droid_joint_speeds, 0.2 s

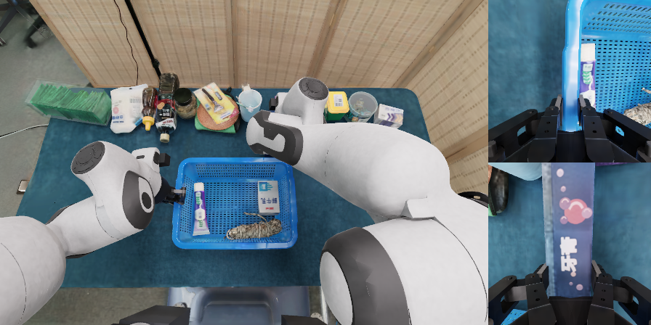R joints 10 33 3 -111 14 148 -49, 620 -90 57, 5 18 -98, 9 -98 -17, 44. L joints 11 -3 -17 -156 -33 152 -27, 397 187 108, 2 -25 -97, 8 -97 25, 17. Camera 226 -19 850, 38 2 -93, 6 -100 0

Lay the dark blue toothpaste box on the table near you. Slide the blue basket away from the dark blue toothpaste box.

[0.02, -0.22, -0.11, -0.30, -0.12, 0.07, 0.08, 0.60, 0.14, 0.02, 0.14, 0.03, 0.09, -0.07, 0.18, 0.99]
